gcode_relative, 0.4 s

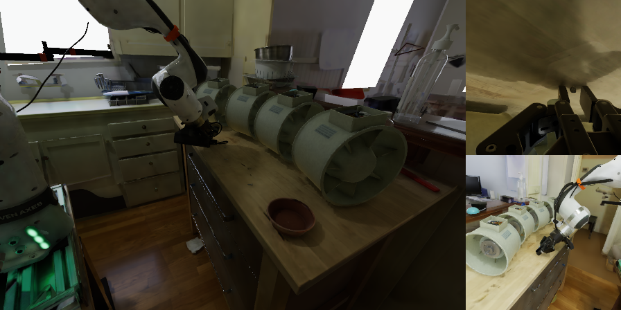R 584 55 14, 61 40 -68, -55 84 0, 21. Camera 141 -597 321, 60 66 -45, 75 -66 3

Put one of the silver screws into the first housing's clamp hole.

G91 G1 X0.0 Y-0.3 Z0.0 A0.2 B-0.2 C0.0 S0.0
